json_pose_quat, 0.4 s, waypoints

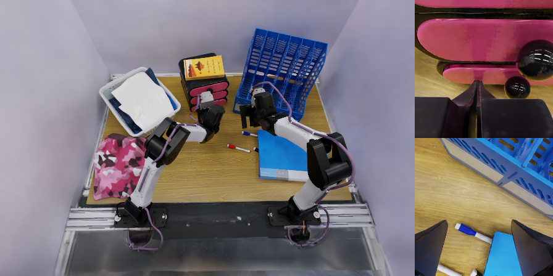R 411 -170 87, 71 13 -69, 21 -98 3, 84. L 503 66 36, 92 29 -26, 30 -95 -2, 0. Camera -164 42 953, 48 -1 -87, -1 -100 0
{"right": {"position": [0.411, -0.170, 0.087], "rotation": [0.026, -0.915, -0.103, -0.390], "gripper": 0.084}, "left": {"position": [0.503, 0.066, 0.036], "rotation": [0.098, -0.786, -0.115, -0.599], "gripper": 0.000}}

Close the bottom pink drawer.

{"left": {"position": [0.518, 0.066, 0.039], "rotation": [0.082, -0.786, -0.110, -0.603]}}
